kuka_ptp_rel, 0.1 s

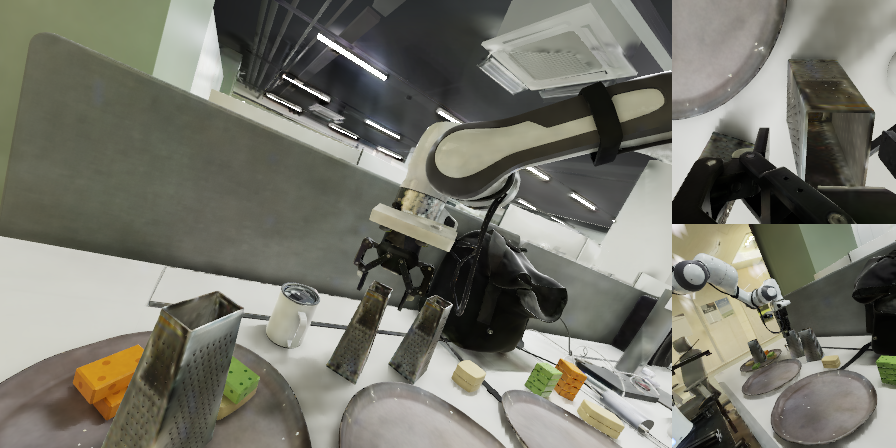R joints 0 45 18 -81 -14 122 65, 702 167 159, -2 -1 -100, 71 71 -2, 82. Camera 312 513 346, 88 -45 -16, -37 -86 36

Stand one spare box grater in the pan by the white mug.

GRIP(81.5)
